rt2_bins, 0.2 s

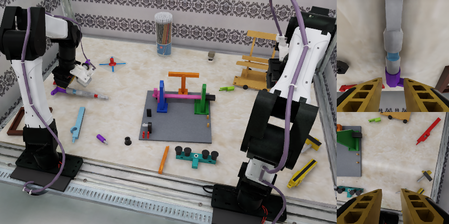R 233 -336 249, 41 6 -91, 17 -99 1, 25. L 331 409 47, -2 27 -96, -100 2 2, 29. Camera -433 -181 755, 69 17 -70, 23 -97 -1

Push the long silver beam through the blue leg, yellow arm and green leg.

0 128 128 128 128 128 128 186 128 128 127 128 128 128 174
